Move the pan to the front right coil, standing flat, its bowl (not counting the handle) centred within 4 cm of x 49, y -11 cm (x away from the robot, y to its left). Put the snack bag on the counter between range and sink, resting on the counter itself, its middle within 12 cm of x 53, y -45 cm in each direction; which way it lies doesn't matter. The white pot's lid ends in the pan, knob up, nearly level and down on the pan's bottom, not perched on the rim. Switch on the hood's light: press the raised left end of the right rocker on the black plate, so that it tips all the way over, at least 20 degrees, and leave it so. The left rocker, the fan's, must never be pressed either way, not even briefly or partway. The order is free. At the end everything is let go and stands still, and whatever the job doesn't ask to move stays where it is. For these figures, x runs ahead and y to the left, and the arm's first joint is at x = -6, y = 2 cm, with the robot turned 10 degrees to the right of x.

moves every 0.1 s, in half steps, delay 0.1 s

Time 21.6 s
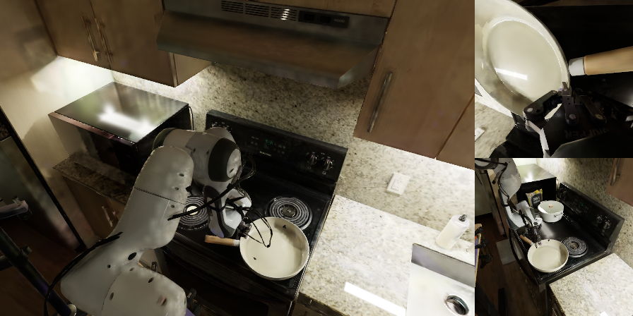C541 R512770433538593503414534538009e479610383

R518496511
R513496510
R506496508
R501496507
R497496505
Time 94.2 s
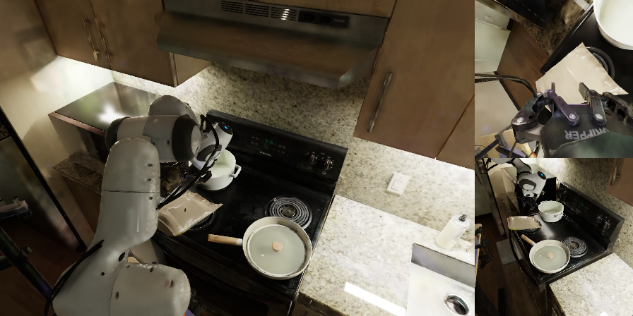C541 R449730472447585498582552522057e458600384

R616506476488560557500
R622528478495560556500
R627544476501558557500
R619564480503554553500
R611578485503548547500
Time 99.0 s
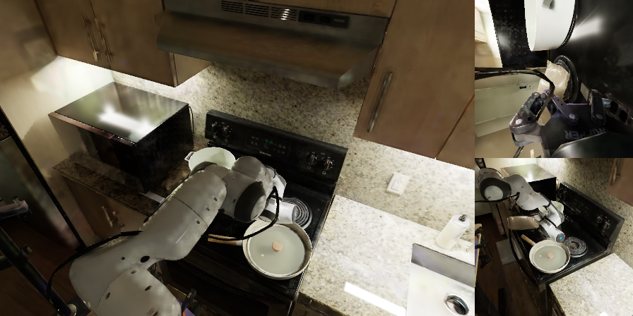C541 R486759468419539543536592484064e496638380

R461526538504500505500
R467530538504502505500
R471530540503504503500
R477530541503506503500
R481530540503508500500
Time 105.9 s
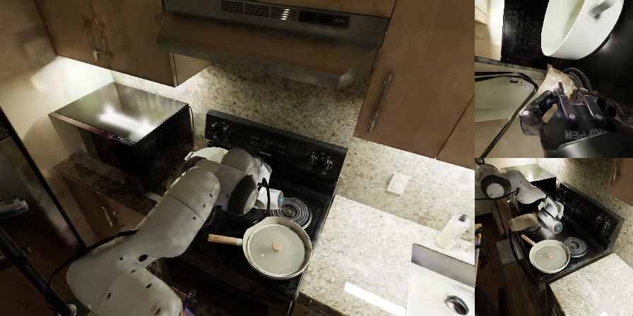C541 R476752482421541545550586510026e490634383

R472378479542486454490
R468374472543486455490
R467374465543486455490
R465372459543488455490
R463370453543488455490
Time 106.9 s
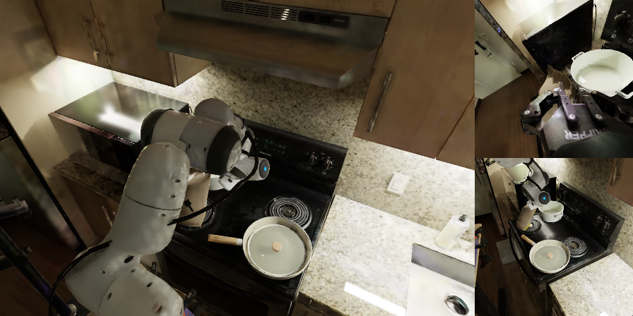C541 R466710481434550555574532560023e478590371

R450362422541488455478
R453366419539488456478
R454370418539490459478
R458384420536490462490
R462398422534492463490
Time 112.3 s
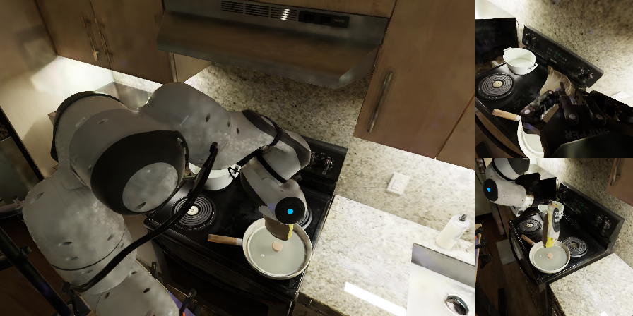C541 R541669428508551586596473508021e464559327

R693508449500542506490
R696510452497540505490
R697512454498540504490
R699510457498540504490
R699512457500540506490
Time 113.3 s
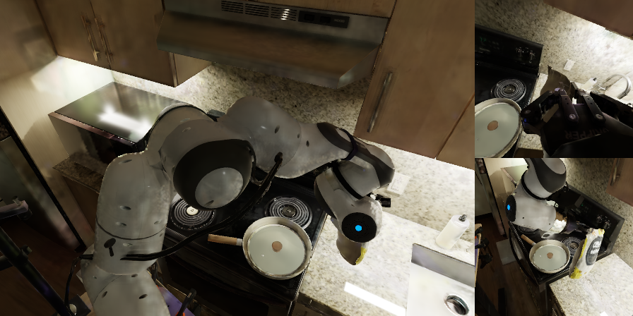C541 R610671407546551573589473463021e489573340

R604638480503520503490
R566660488501512502490
R543666495503506500490
R529644494506502498490
R522620489507500496490
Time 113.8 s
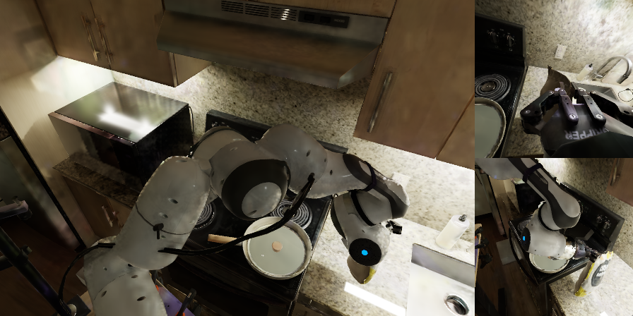C541 R624698402552552568585476453021e505589347

R514582473515500493490
R508554459519500492490
R501536449523500491490
R492530441526500491490
R483526436528500492490
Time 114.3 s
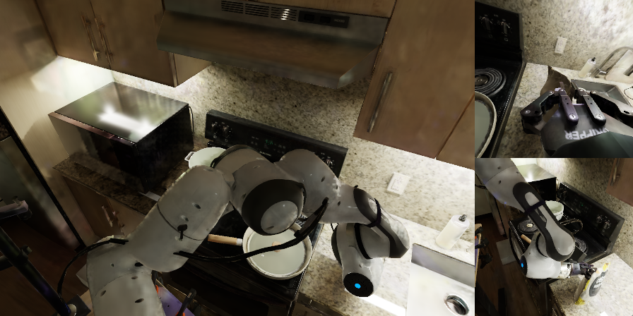C541 R626715396554545571584477451021e513599347

R474526435529500491490
R468530435528500492490
R464534433528500492490
R464538436526500494490
R465540438526500494490
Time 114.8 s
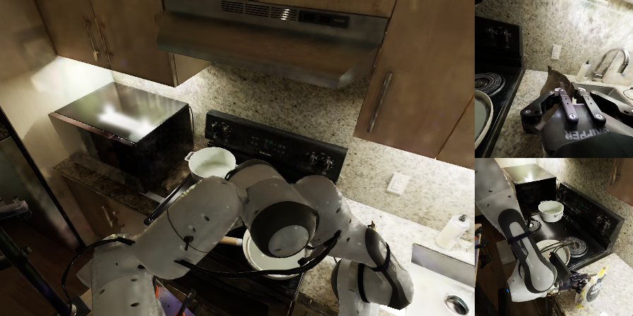C541 R624719384556529578583481448021e519604339

R466542442525500495490
R468542446525500495490
R471538454523500496490
R472534458520500496490
R479524476514500498490
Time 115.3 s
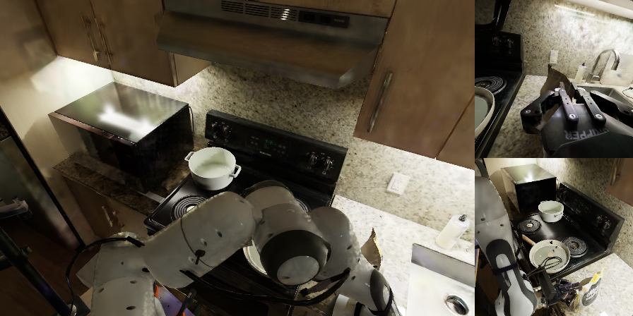C541 R620725373557514581582485445020e524611332

R485514489507498499490
R490510501
R491510505
R491510505
R491510505
R491510505
R491510502
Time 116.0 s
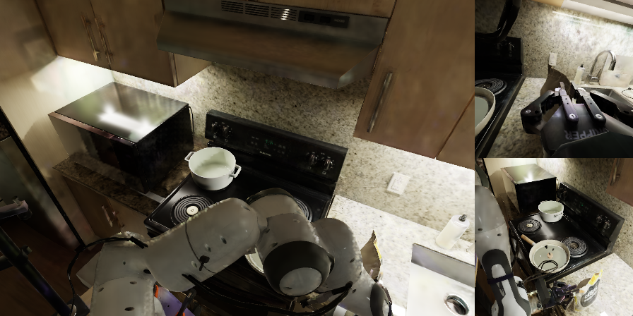C541 R619726370557510581582486444020e526614329

R491510502
R493510501
R493510501
R493510501
R493510501
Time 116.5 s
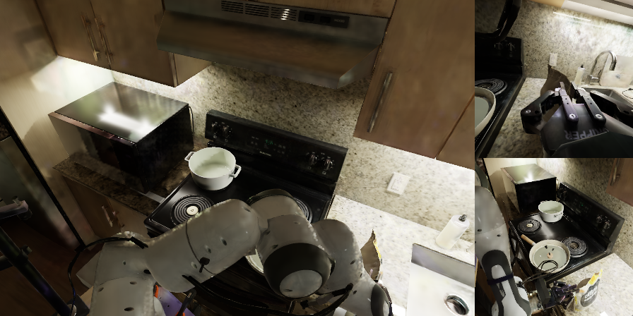C541 R619726370557509582582486444020e526614329

R493510501500498503540
R493510501500498503540
R492510499500498503540
R496506498501500502535
R503496497500500500526
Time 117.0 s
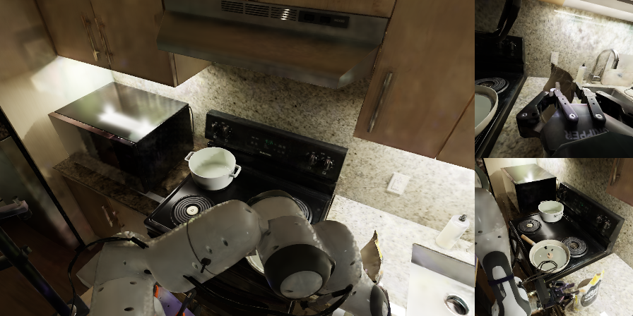C541 R617729371556511582583487445046e526615329

R507486499502500499518
R507484499502500499509
R504486499
R500490497
R499492498
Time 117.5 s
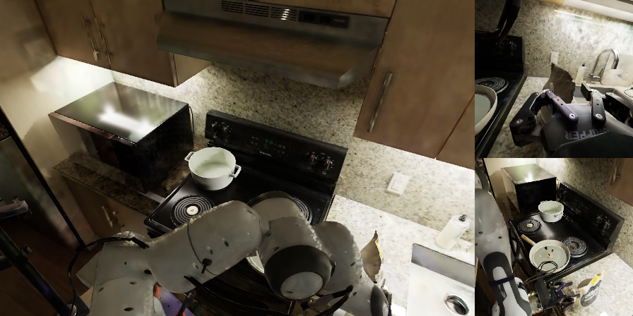C541 R618729370556510582582486445064e527616329

R497494500
R497494500
R497494500
R497496500
R491474492
R486452486
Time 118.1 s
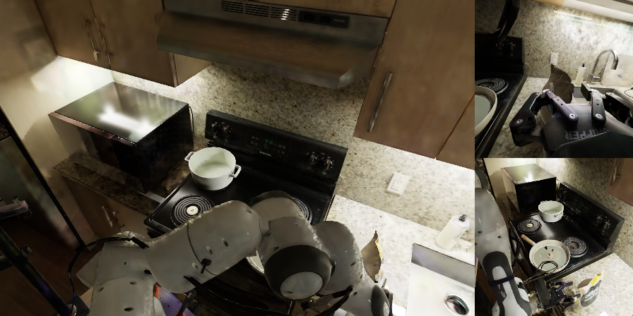C541 R618728371556510582583487445064e526614328

R478412477
R470378471499498498500
R461356497494482492500
R454344526491468486500
R450344561486454480500
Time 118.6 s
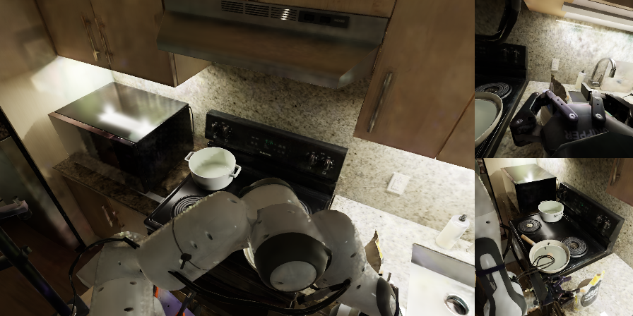C541 R615712369552509585585484450064e522603327

R449352582483444477500
R448362594481440474500
R451370597481438474500
R455378586477440473500
R458384575474440472500
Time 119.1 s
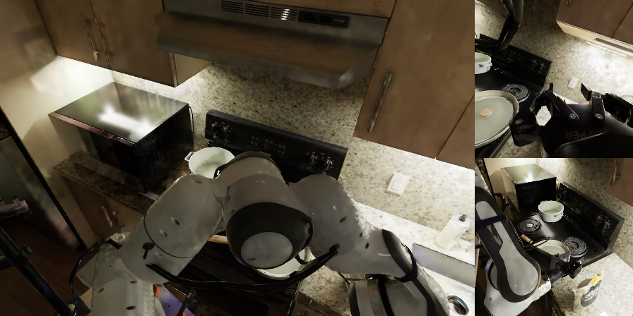C541 R606684383520513597593467485064e512587328

R457394557469442469500
R455398543466444469500
R455404530463448466500
R457406523462450464500
R462410514459454464460
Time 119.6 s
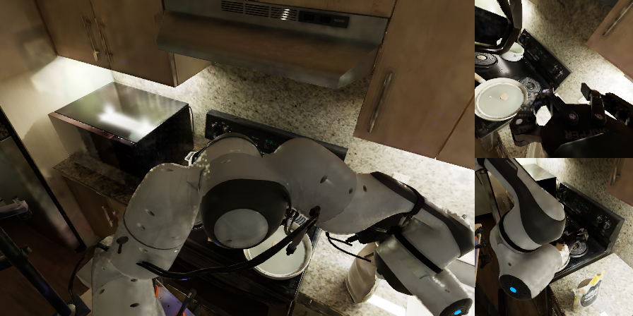C541 R596664391489533594583451527064e503579329

R467412507458456462460
R474414504457462458460
R480414501457464455460
R488412502459468451460
R493410504460470447467
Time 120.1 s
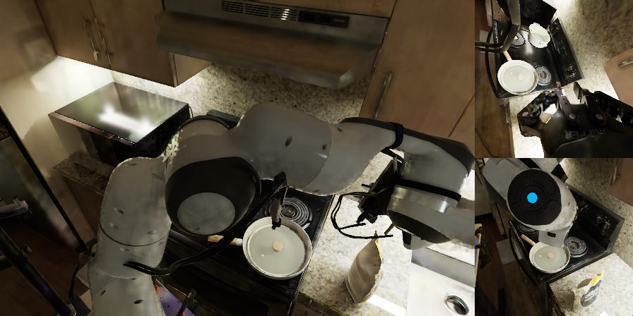C541 R589647389477561576557445561029e491570329

R498408507463474444476
R501406510465474443485
R500402516469476442494
R498398520471476441500
R495396531477476438500
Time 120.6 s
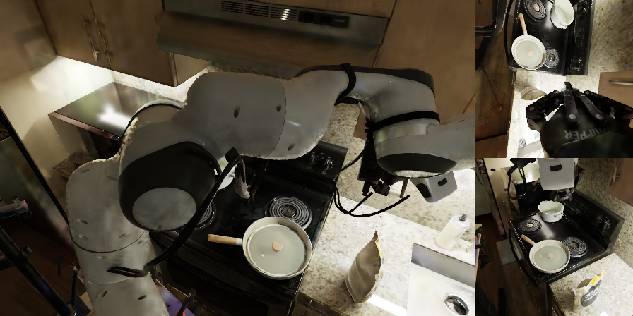C541 R589630388492584554526449582000e478563325

R487396540481474440500
R477398553486474441500
R472400560489474441500
R465400567491472440500
R460400570494472440500
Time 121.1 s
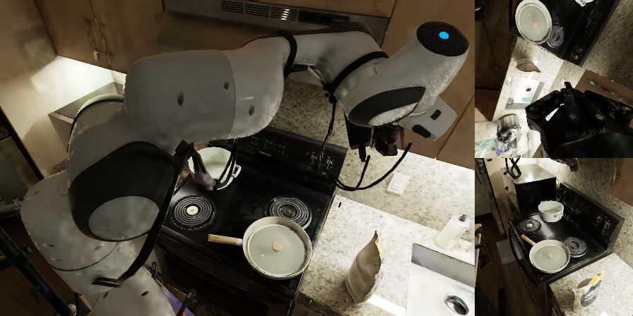C541 R589608394520588543495457590000e465559319

R450402574496470440500
R441402576498470442500
R431406579499468443500
R424406580500466445500
R415410580503466445500
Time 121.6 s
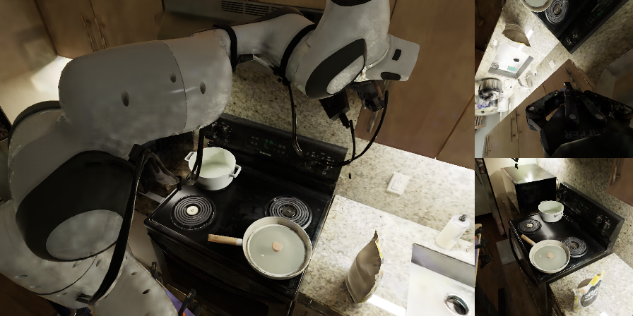C541 R581586406545576546466467588000e454557311

R411412578503466445500
R403416574504466446500
R395418571504466449500
R389420567505466451500
R386420563505466451500
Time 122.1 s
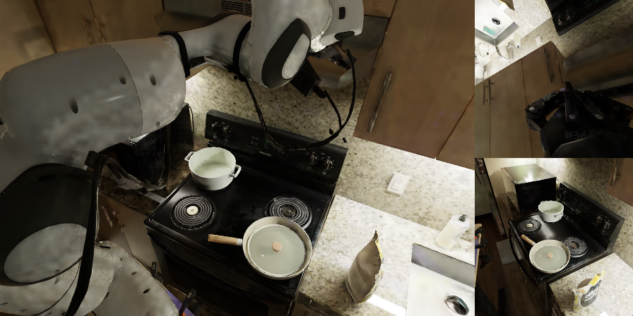C541 R565566421559556558441480579000e445557304

R386426557505468451500
R386432552505470454500
R407450539503476463500
R428466530502480472500
R462486517500488482500
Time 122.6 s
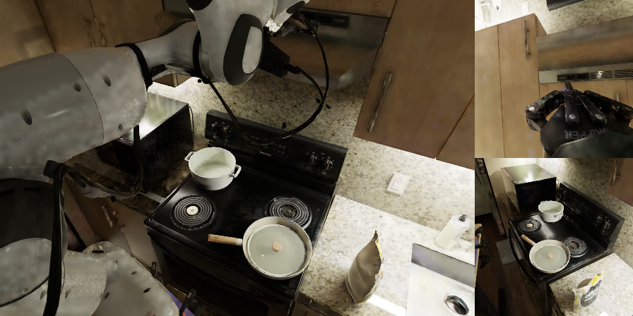C541 R543550431561534571425496566000e437559298

R483500511499492490500
R499508508498494494500
R504508507
R504508507
R504506507
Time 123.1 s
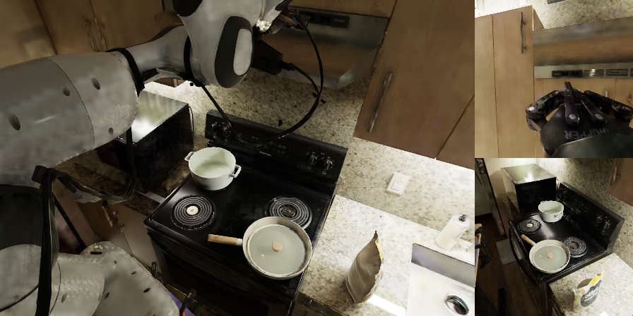C541 R540549431561532573423500564000e436560296

R504506507
R504504507
R504502507
R504502507
R502500506
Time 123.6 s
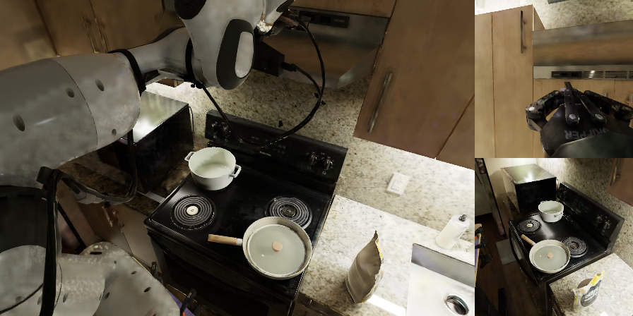C541 R540550432560532573422501563000e436560296

R501498504
R500496503
R500496500
R500496500
R500496500
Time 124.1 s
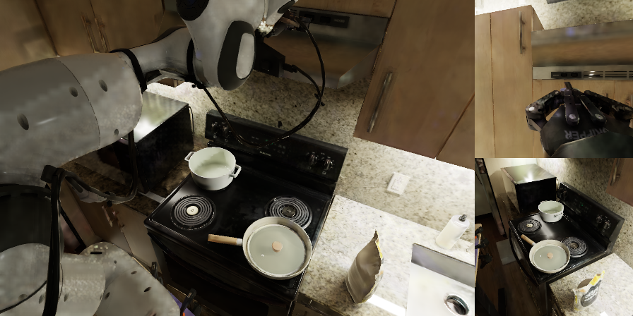C541 R541550432560532574422501563000e437560297

R500496500
R500496500
hold
hold
hold
hold
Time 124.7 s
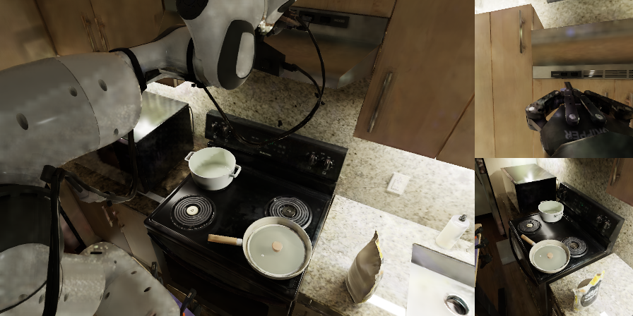C541 R541549432560531574422500563000e437559297

hold
R511506519
R520512536
R541522570
R556530597
R574536621
R587538633
R583530626
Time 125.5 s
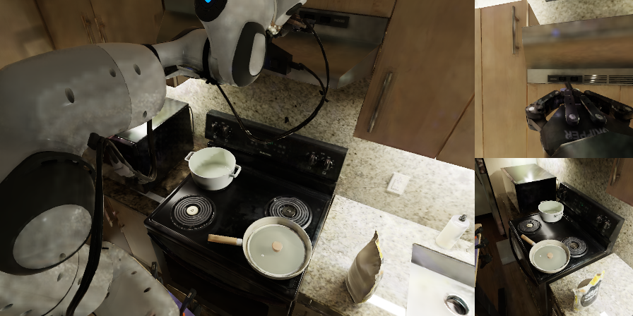C541 R547555445559533574421502562000e444557307

R576520614506504500500
R562506592504504499500
R549496571504504499500
R537488553
R529486541
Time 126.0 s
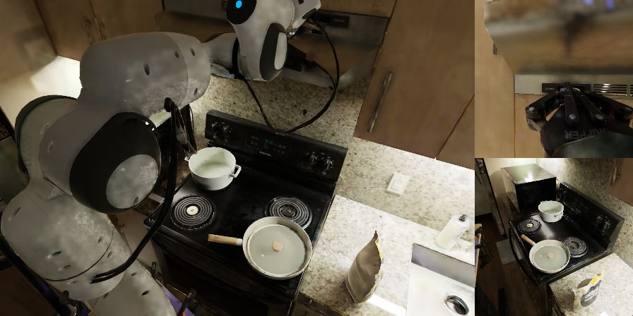C541 R558561463559533574422501562000e456558324

R522488529
R517492523
R513494515
R509496508
R507496502
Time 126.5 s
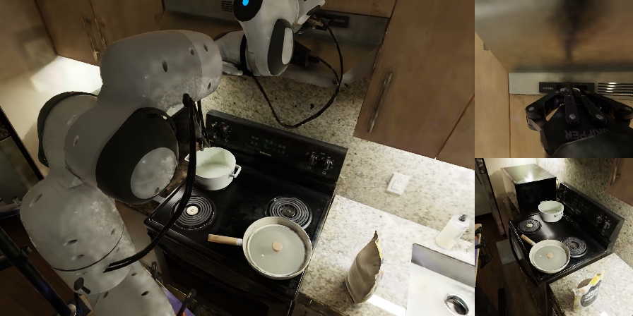C541 R560560467559532574422500562000e460559328

R506498500
R504498499
hold
hold
hold
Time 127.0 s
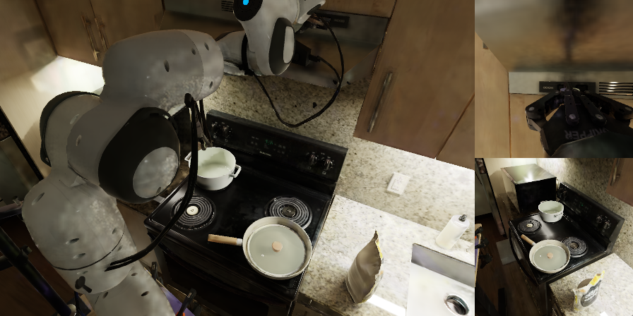C541 R561559468560531574422500563000e460559329

hold
hold
hold
hold
hold
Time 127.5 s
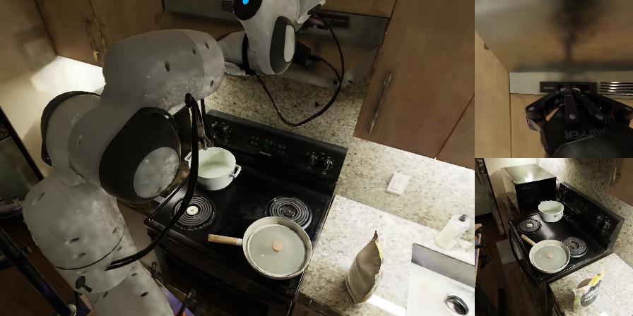C541 R561559468560532574422500563000e461559329

hold
R501498504
R504498507
R506498510
R508498512
R508498512
R506498513
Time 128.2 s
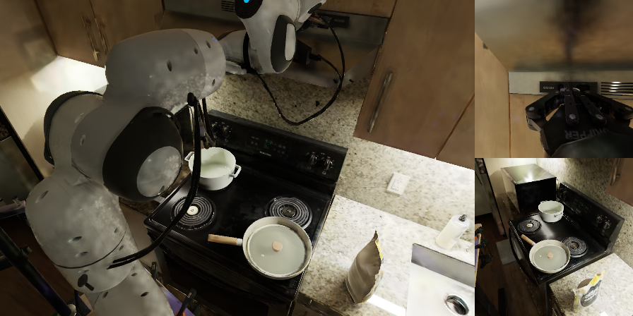C541 R562559468560532573423500563000e461559330

R505498512
R505500512
R503500510
R503500510
R503498510
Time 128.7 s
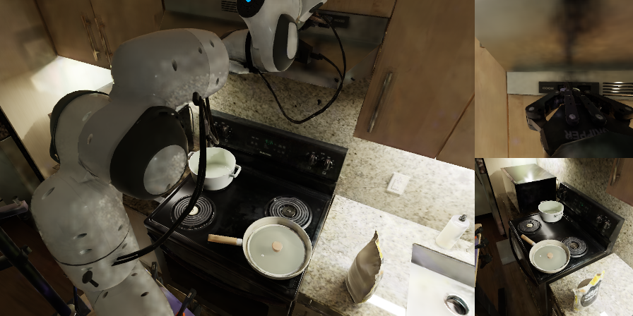C541 R563559470560532573423500563000e463560331

R505498512
R506498513
R506498513
R506500510
R505500509
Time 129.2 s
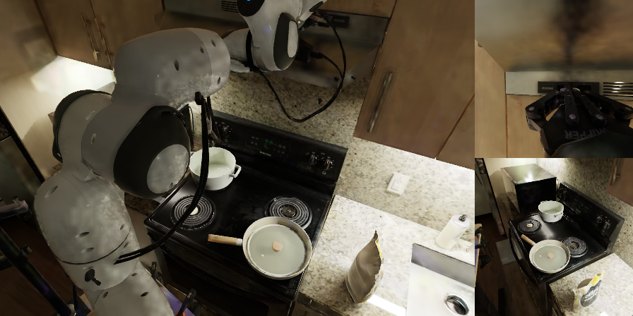C541 R563559471560532573423500563000e463560331

R505500509
R505500509
R505500509
R505500509
R505500509
R505500509
R495498491
R485494476
R474492457
R464488439
R454486424500500500540
R447484416500498500540
R449488418497498500540
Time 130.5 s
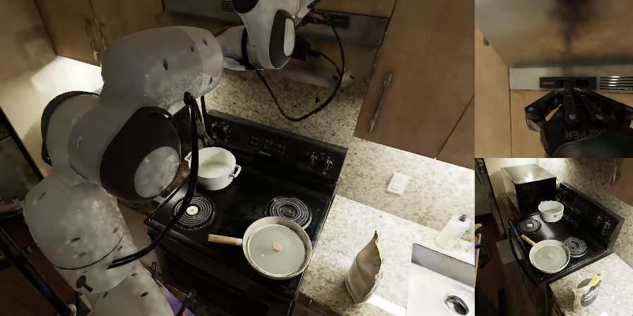C541 R560555467560531573423500564008e460559328

R451494424497498500540
R461504441497498500540
R471514456497498503540
R478518468497498503540
R485520476497498503540
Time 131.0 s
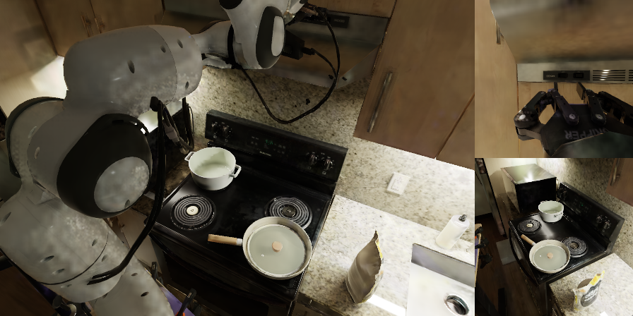C541 R555552459561531573423500564055e453557321

R488516479498498501533
R488514479498498501524
R489510481498498501516
R490506485500498500507
R494504492
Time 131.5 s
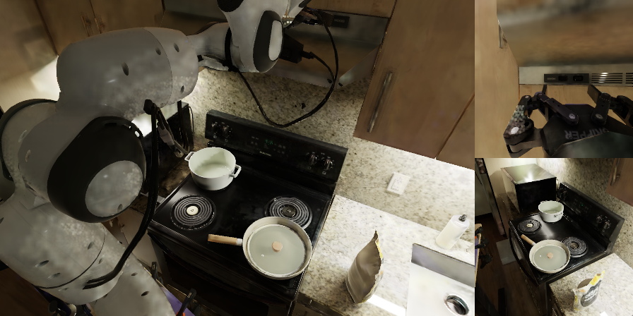C541 R554553457560532573423500563088e452557320

R497502497
hold
R504498505
R504496507
R504496507
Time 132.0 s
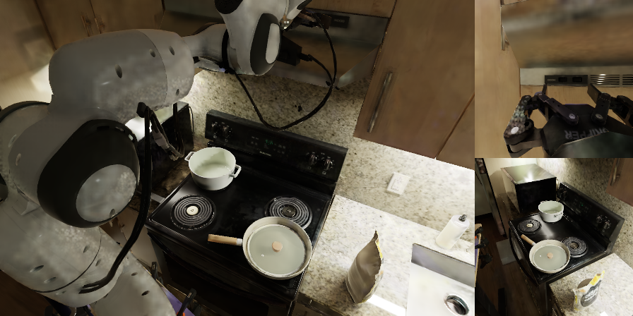C541 R553554455560532573422500563088e450557318

R504496507
R504498507
R504500505
R504500505
R504498505
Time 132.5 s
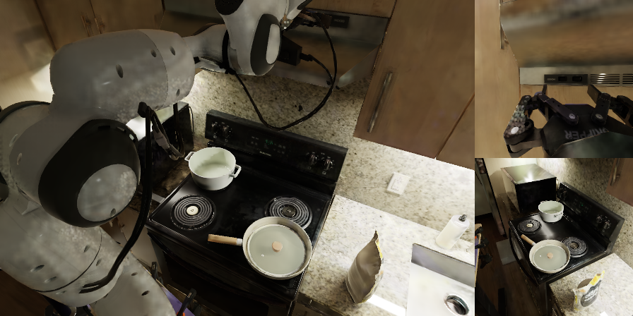C541 R553554456560532574422500563088e451557318

R503498503
R501496502
R501494502
R501494502
R501496502
hold
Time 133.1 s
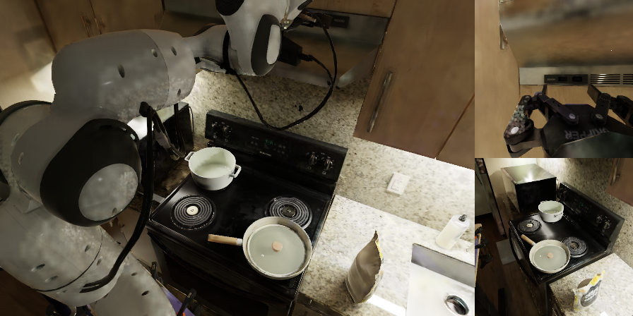C541 R553554456560531574422500563088e451557319

hold
hold
hold
hold
hold
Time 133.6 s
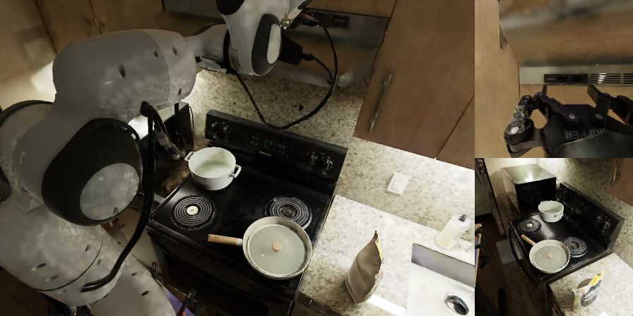C541 R553554456560531574422500563088e451557319

hold
hold
hold
hold
hold
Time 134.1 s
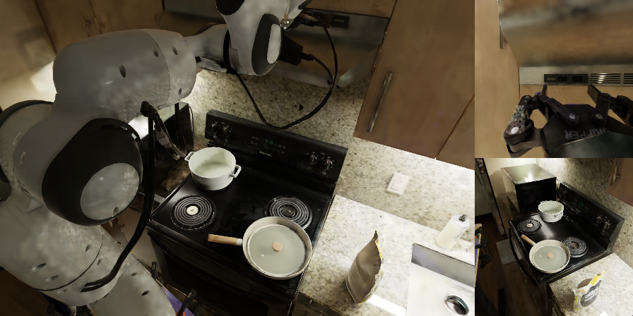C541 R553554456560531574422500563088e451557319

hold
hold
hold
hold
hold
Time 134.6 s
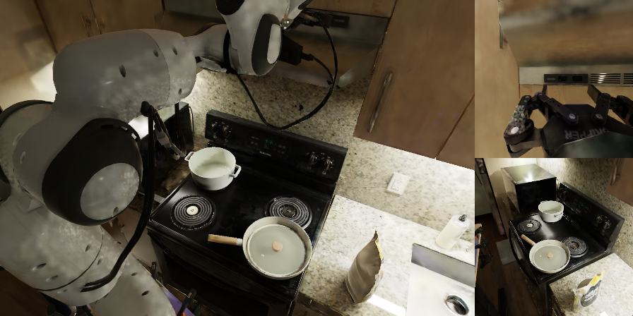C541 R553554456560531574422500563088e451557319

done
